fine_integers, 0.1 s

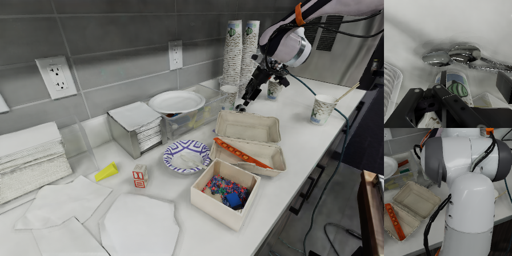R 609 -309 64, 36 17 -92, -44 90 0, 66. Camera 376 502 430, 46 -71 -54, -84 -55 0
60891,-30879,6440,-6145,26636,1240,6559

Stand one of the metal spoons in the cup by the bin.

60938,-30834,4447,-5801,26902,1121,2467
